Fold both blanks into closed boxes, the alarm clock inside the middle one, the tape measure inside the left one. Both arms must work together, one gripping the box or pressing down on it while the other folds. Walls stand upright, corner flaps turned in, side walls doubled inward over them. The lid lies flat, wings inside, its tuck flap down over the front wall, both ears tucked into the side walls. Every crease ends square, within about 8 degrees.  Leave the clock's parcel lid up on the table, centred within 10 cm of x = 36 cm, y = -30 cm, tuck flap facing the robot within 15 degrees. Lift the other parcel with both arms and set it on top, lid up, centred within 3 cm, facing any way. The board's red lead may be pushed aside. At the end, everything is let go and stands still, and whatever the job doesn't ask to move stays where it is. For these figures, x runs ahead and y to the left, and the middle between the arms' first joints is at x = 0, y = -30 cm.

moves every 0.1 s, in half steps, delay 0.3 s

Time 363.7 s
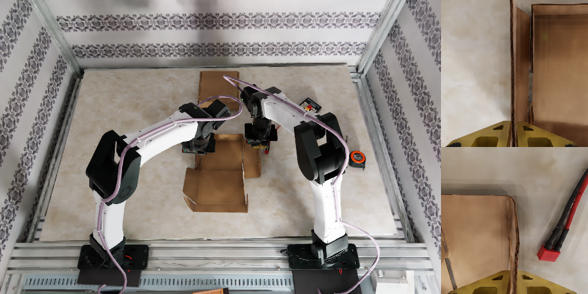C560 R528732385502600498600498501001 L478720377490596525599511499001

R504500502 L513494505501508485500
R504500502 L512494504501506485500
R504500502 L512494504501506485500
L512494504502506488500
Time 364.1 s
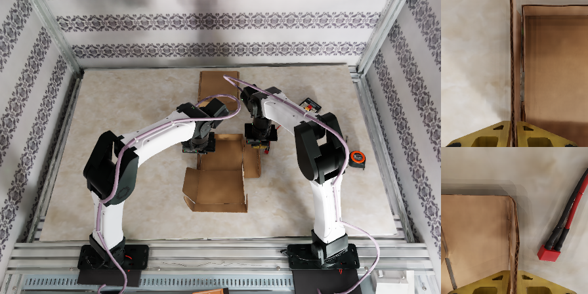C560 R528732385502600498600498500001 L479720377492597525600509498001

L512494502503506490500
L511496501501506494500
L506496501
L505496503
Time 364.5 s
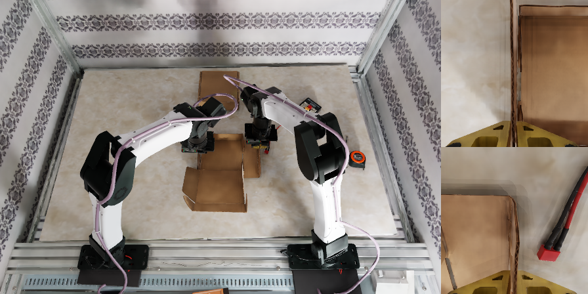C560 R528732385502600498600498500001 L480720377496597525600504497001

L504496502
hold
hold
hold
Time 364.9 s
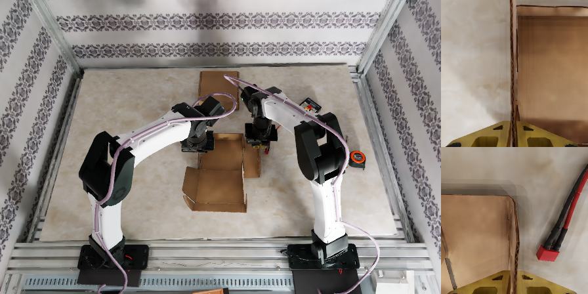C560 R528732385502600498600498499001 L480720378499597525600502497001

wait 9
L500498500502500501524
L500498500502500501524
L500498500501494498516
L496500503499486497500
R500500500500508500499 L494502503499482497500
R500500500500508500499 L494502503499482497500
